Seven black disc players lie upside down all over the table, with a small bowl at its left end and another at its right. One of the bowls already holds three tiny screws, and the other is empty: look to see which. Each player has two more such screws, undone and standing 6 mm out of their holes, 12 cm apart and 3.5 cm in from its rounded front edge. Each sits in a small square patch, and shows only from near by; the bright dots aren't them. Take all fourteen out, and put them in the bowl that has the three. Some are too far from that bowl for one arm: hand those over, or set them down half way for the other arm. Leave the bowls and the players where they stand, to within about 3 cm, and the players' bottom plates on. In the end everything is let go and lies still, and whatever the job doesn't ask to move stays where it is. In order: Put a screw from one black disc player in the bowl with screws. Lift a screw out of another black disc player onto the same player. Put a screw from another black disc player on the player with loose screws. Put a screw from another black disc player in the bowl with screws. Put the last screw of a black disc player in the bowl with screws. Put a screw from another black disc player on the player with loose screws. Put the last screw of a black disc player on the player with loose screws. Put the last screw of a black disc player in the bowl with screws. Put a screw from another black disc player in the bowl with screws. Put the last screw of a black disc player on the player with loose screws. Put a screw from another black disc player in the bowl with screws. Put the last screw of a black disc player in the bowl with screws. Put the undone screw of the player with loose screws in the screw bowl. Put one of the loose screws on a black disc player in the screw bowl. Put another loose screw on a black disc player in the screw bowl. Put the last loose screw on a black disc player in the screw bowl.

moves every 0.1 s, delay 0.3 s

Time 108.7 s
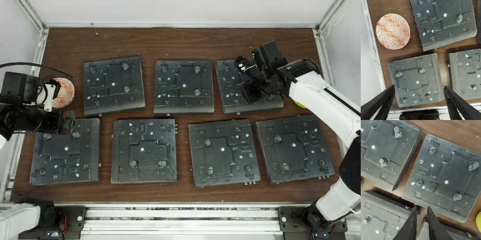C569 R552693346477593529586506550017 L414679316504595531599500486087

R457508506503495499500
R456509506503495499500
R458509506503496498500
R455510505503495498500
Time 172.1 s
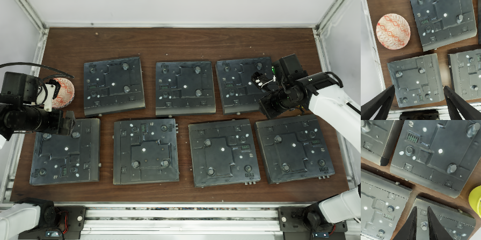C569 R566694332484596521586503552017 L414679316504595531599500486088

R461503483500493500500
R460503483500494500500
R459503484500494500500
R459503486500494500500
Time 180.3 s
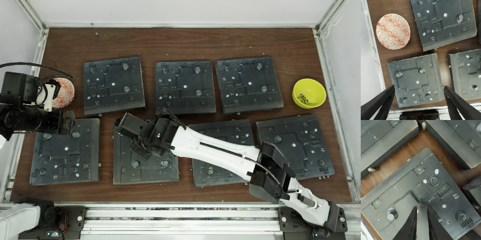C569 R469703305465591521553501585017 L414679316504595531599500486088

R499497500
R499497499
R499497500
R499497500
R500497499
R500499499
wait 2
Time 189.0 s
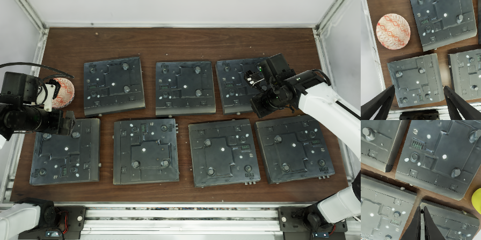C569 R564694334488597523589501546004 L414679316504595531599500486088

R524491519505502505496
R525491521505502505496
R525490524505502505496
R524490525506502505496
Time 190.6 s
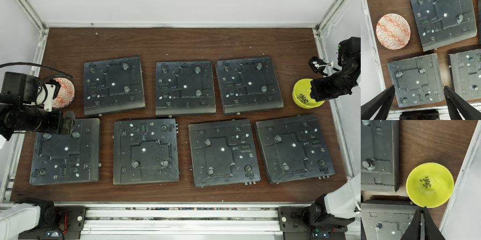C569 R612697346494598518598502521004 L414679316504595531599500486088

R497515526509502502496
R497519522507503502496
R497519520506503502496
R497516519507503502496
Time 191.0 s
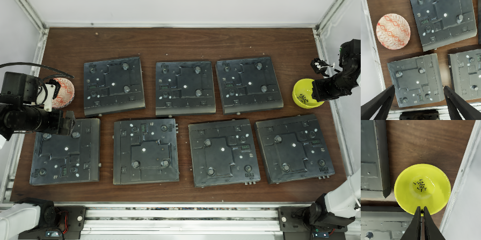C569 R615701348495598519598502519004 L414679316504595531599500486088

R497514519507503502496
R496514519507503502496
R496514519507503502496
R496513518506503502496
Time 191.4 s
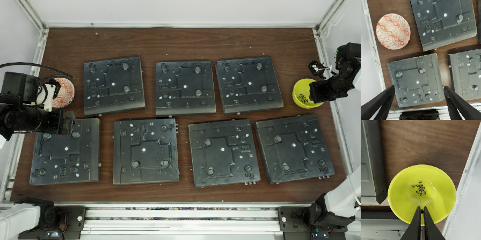C569 R615706348495598518598502518004 L414679316504595531599500486088

R496510518506503502496
R496507518506502501496
R496505518507502501496
R496505517506501501496
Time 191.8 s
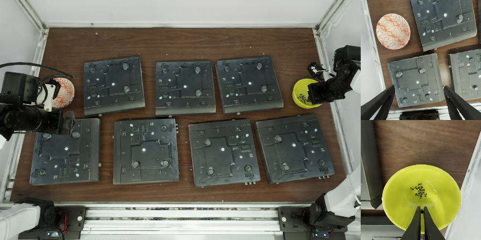C569 R615708348495598519599502516004 L414679316504595531599500486088

R495505517506501501496
R495504517506501502496
R496504515506501502496
R497502513505500501496
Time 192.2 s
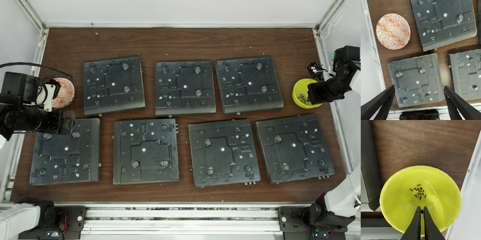C569 R616709349495598519599502515004 L414679316504595531599500486088

R497500509504500501496
R496499506
R496499503
R496500500
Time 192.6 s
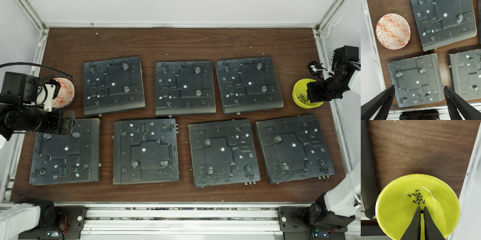C569 R616710352496597523599501513004 L414679316504595531599500486088

R497500499
R498500499
hold
hold
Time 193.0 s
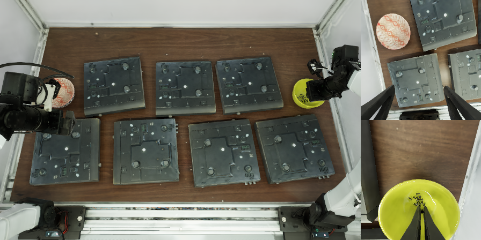C569 R615710353495597525599502513004 L414679316504595531599500486088

hold
R500500498499500500514
R500500498499500500514
R500500498499500500513
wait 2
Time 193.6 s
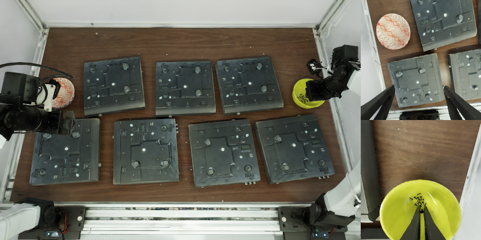C569 R615710353495597525599502514010 L414679316504595531599500486088

hold
R501488500
R501476500
R498466501501499500500
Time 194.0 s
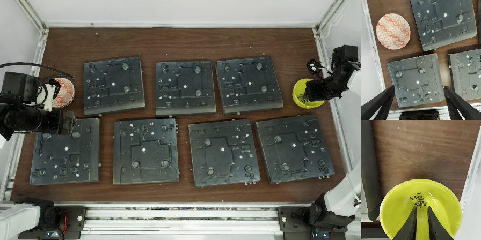C569 R615710353495597524599502514017 L414679316504595531599500486088

R496460502502497499500
R485459495503494499500
R475457490503491499500
R466461486505490499500
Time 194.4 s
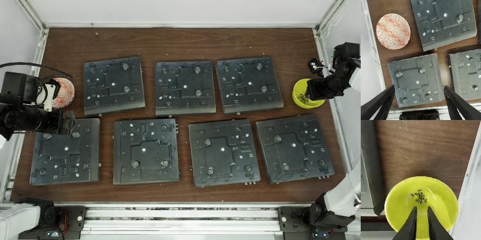C569 R615707352494598521599503514017 L414679316504595531599500486088

R461468483505489499500
R464478482504490500500
R464487480502491500500
R464490481502492500500
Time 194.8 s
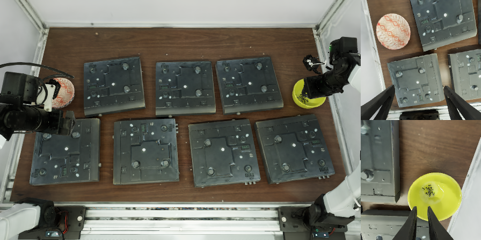C569 R607699350492597521598503521017 L414679316504595531599500486088

R466491482502493500500
R464489483504493500500
R464488484505493500500
R467489486505494500500
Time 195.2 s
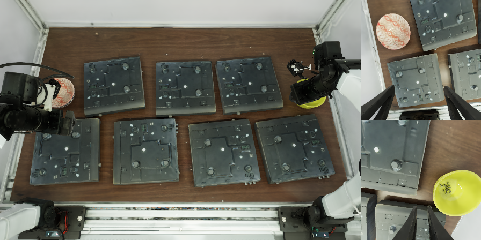C569 R594698343490598519595503532017 L414679316504595531599500486088

R466488488506494500500
R466489489506494500500
R468490489506494500500
R466490489506494500500
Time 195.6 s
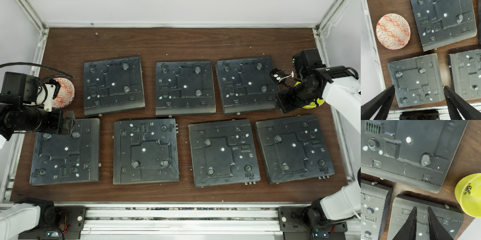C569 R581698336487598517591505542017 L414679316504595531599500486088

R465490489506494500500
R468490490506495500500
R467490490506495500500
R466490490506495500500
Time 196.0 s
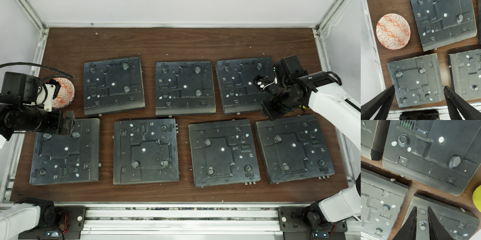C569 R569698330485598515586505550017 L414679316504595531599500486088

R468490491507495500500
R466490490507495500500
R465490491507495501500
R467490493506495501500
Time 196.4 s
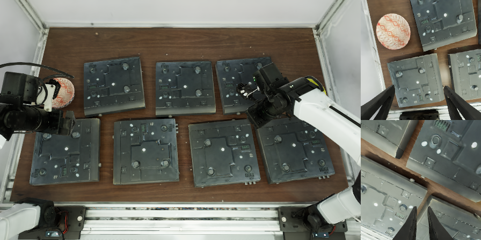C569 R557698324484598513581505558017 L414679316504595531599500486088

R464490494506495501500
R461490496506495501500
R462492497506495501500
R462495494505495501500
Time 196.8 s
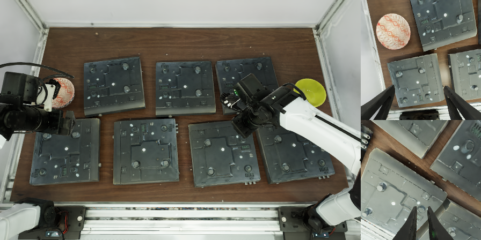C569 R546698317483598512575505566017 L414679316504595531599500486088

R463496493505495501500
R463494495505495501500
R460494495505494501500
R459494494505494501500
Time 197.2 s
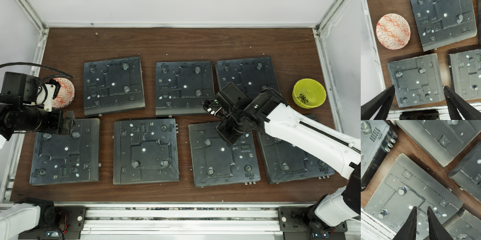C569 R534697312481598512569505572017 L414679316504595531599500486088

R463494494504495501500
R463495491504495500500
R463495491504494500500
R464495492504494500500
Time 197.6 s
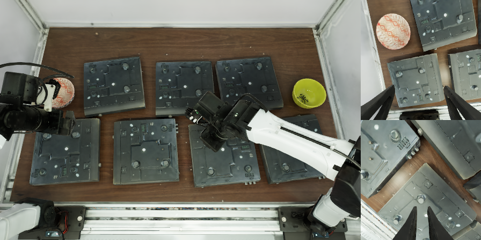C569 R521698307479597511562505578017 L414679316504595531599500486088

R463496491503494500500
R463496490503494500500
R465495491503495500500
R464496489503494500500
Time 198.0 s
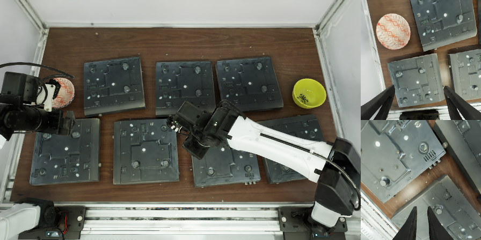C569 R509698302478597509555504584017 L414679316504595531599500486088

R465496489503494499500
R466497491503494499500
R478497496503496499500
R484499497503496499500
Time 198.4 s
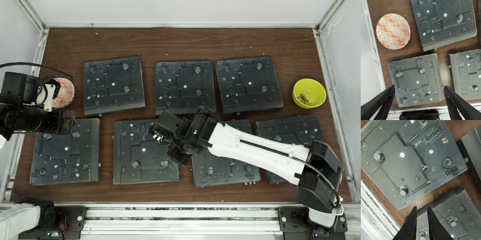C569 R497698296477597507547505588017 L414679316504595531599500486088

R488500499503496499500
R484499500504496500500
R484499499504495501500
R487499499504495500500
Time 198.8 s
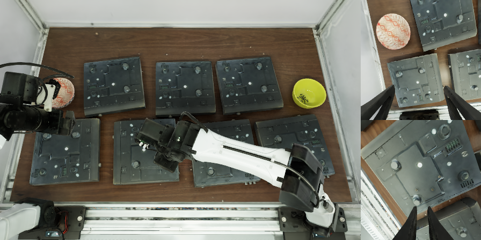C569 R489699292477597506542505590017 L414679316504595531599500486088

R491497502504496500500
R493498505504497501500
R495500505504497501500
R495503505503496501500
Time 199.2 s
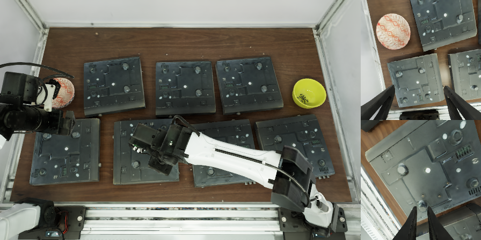C569 R485701290477597505539505592017 L414679316504595531599500486088

R494505504503496501500
R493506504503496501500
R493503504503497501500
R493500504503498502500
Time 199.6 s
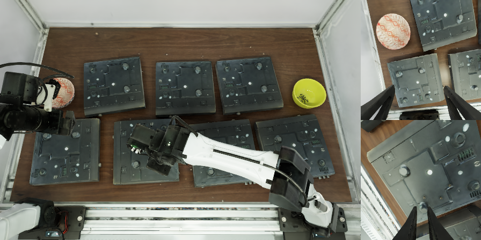C569 R484701290477597505537504593017 L414679316504595531599500486088

R493497505504498503500
R493495505504498503500
R493495505504498503500
R494496505503498503500
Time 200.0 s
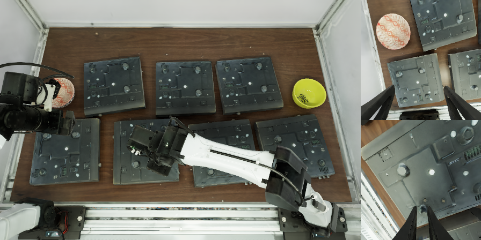C569 R484704290479598504536504593017 L414679316504595531599500486088

R495496505503499502500
R496496505503499502500
R498497504
R498497503
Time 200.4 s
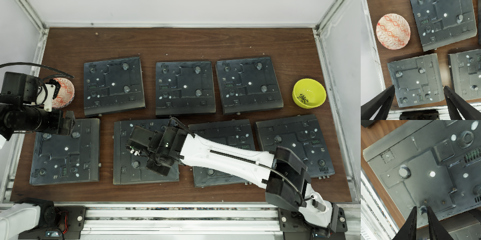C569 R483703290477597505535504594017 L414679316504595531599500486088

R499497502
R500498501
R500498500
R500498500
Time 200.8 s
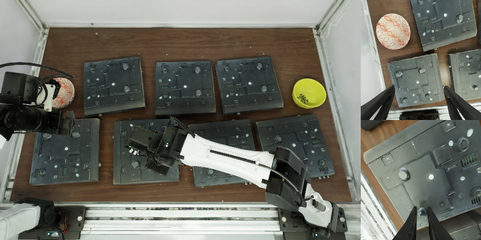C569 R483703291476597507534502594017 L414679316504595531599500486088

R500498500
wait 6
R501502501
R502506501
R503509502
R504510501
R505511501
R503510501
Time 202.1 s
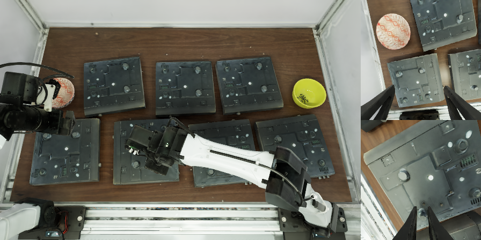C569 R482703291476597507534502594017 L414679316504595531599500486088

R503511502
R503509502
R503507501
R504506501
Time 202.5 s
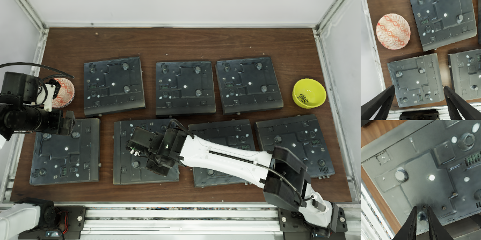C569 R483706291476597507534502594017 L414679316504595531599500486088

R504505501
R505505501
R505505500
R504504500
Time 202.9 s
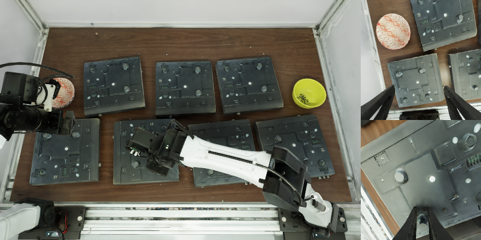C569 R482707291475597507534502594017 L414679316504595531599500486088

R502501500
R502501500
hold
R502501500
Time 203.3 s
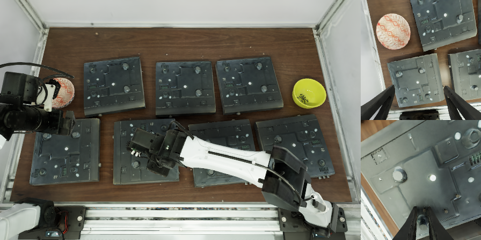C569 R483708291476597507534502594017 L414679316504595531599500486088

hold
hold
R502501500
hold
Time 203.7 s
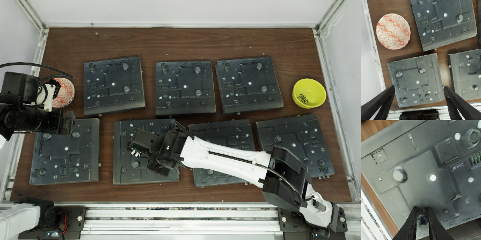C569 R483708291475597507534502594017 L414679316504595531599500486088

hold
hold
R501500499499501499482
R501499499499501499482
R501499499500501499492
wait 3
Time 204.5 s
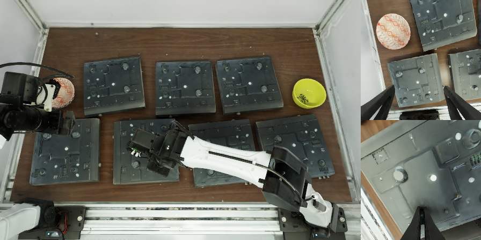C569 R483708291475597507534502594004 L414679316504595531599500486088

R501488499
R501476499
R500467500
R496461501
R496465501
R499471501
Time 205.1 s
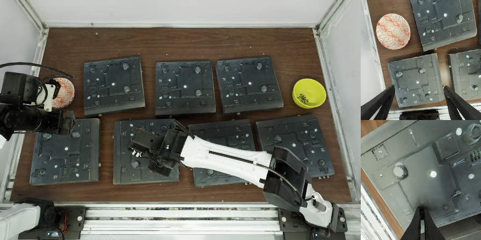C569 R484706290478597506534502594004 L414679316504595531599500486088

R508478505
R515482509501503501496
R526484515501506502496
R534483519501508503496
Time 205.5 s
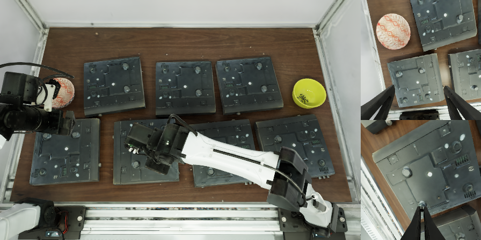C569 R484698290478597506534502594004 L414679316504595531599500486088

R536484522502509504496
R532484524503510506496
R526487523504509507496
R526490522504509506496
